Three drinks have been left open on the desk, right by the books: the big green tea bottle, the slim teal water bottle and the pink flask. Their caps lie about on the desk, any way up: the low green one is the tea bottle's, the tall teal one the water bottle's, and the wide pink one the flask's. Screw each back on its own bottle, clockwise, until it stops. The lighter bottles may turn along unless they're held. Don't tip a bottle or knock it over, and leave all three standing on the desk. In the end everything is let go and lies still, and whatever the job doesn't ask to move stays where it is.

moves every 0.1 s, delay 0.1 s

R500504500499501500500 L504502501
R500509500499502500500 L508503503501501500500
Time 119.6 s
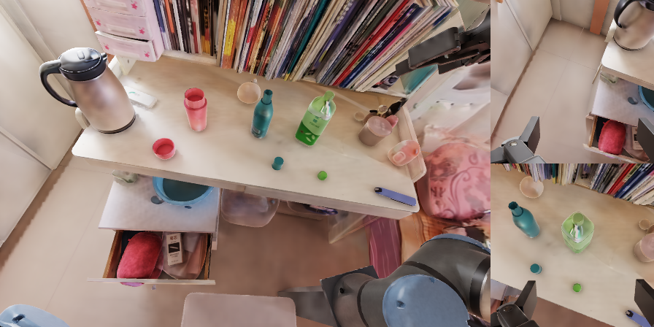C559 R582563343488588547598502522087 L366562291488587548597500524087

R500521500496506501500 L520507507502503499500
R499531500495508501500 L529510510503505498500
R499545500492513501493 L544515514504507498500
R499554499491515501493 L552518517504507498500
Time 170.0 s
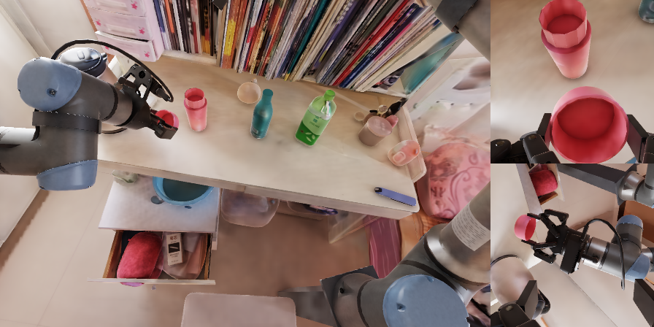C559 R487555365445571456484439423086 L458629359533578553576511436068

L518451502532506482490
L517452501532506482490
L517454501532506482490
L517454501531506482490
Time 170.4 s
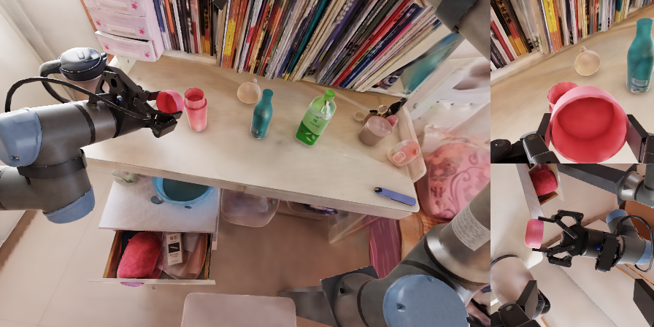C559 R487555365445571456484439423086 L465610360551542575575521437068

L517454501531506482490
L517452501532506482490
L517453500532506482490
L517453500532506482490
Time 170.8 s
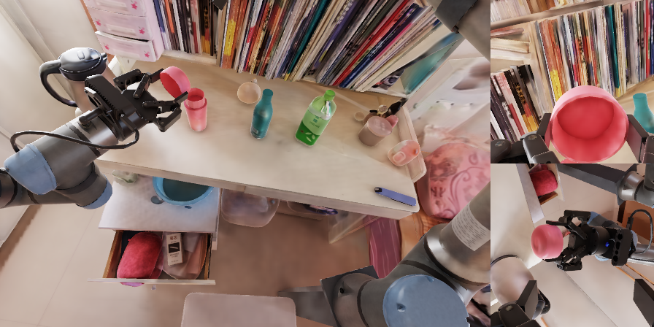C559 R487555365445571456484439423086 L470593360562497579576530442068

L517454500531506482490
L516454500531506482490
L516456499530506482490
L513462499526505485490
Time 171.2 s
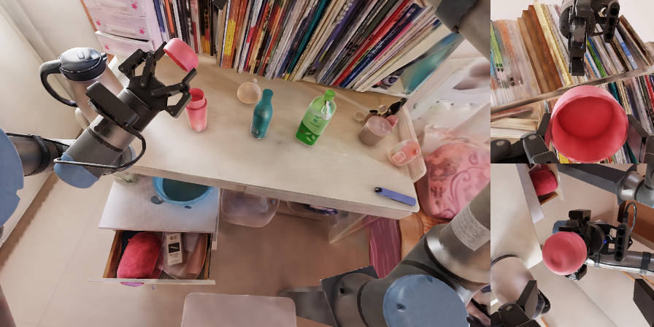C559 R487555365445571456484439423086 L476575360562454564579534449068

L511469499522504487490
L507480500514503492490
L506488500509502494490
L503496501504501498490
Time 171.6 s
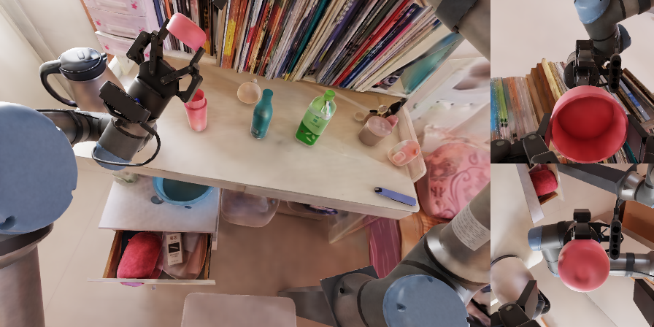C559 R487555365445571456484439423086 L480564360556431546581535454068

hold
hold
L500502500
L499502500
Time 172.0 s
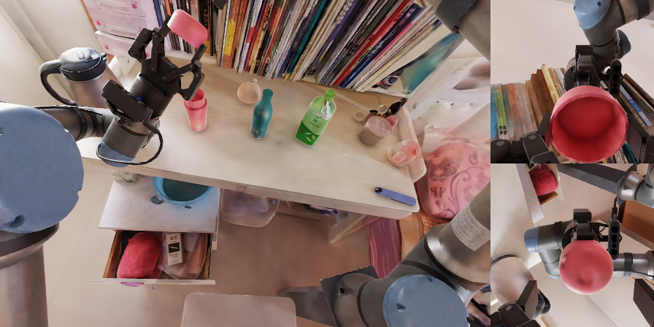C559 R487555365445571456484439423086 L481563360555429544582536455068

hold
hold
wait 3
R495503497500500498500
R490507494501499496500
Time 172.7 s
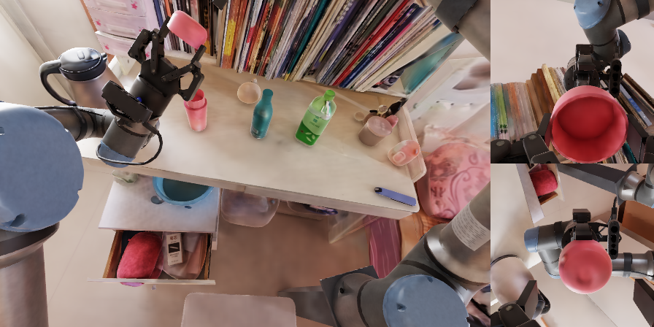C559 R487556365445571456484439423086 L480563360555429544582536455068

R483514489502499495500
R480518486503499495500
R482520485502499497500
R486517487
